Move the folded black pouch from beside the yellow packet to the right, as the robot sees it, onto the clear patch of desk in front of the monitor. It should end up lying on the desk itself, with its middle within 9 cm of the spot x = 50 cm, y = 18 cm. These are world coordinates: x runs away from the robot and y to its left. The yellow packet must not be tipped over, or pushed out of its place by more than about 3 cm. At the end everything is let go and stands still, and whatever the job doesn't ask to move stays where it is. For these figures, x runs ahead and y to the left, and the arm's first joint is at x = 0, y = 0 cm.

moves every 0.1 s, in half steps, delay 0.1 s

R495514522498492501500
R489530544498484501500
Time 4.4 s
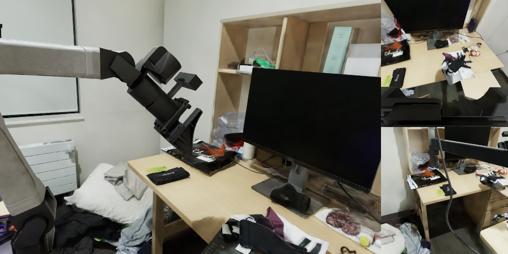C515 R498549387568566532543500409074

R484546564497476503500
R482566573494470505500
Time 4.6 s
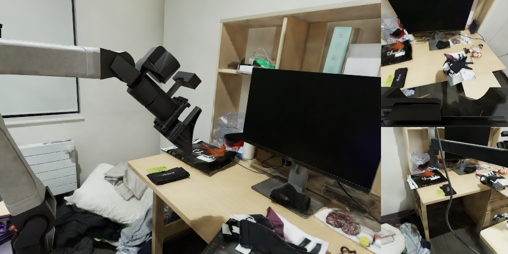C515 R497549392567564536548500412074

R480582575490470510500
R489572553490478510500
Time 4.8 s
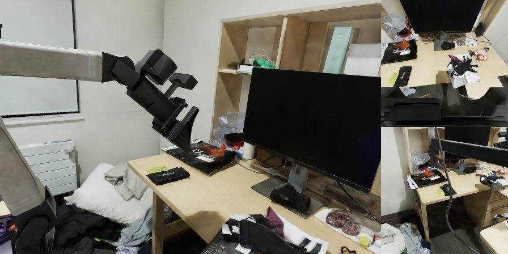C515 R496552398565565540554499416074

R488574556490476510500
R485574561492474509500
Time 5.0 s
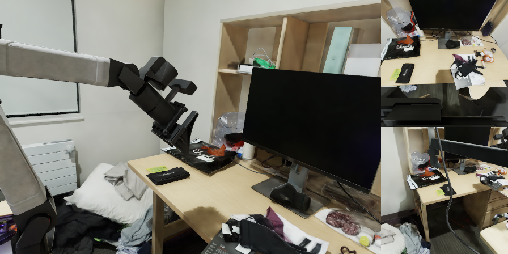C515 R495555401562566542557498418074

R479584576492468509500
R479578560490474510500
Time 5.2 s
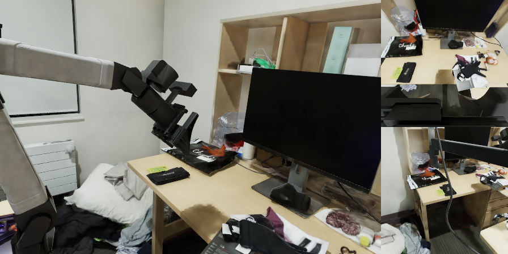C515 R494558407559566546563498422074

R479580558490474510500
R480576562492472509500
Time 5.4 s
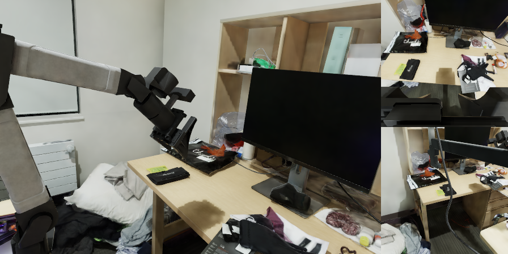C515 R493561411555568548567497426074

R476584576492466509500
R475580558490472510500
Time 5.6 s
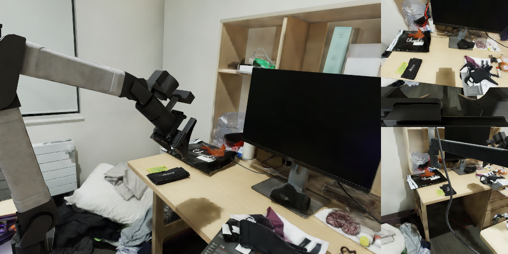C515 R493564417552568551572497431074

R474580557490472510500
R475578558492472509500
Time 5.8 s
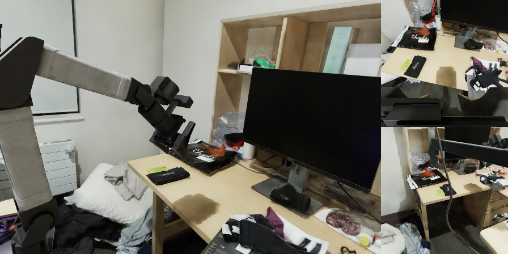C515 R491568421548570553576497436074

R474584573492466509500
R475576558492472509500
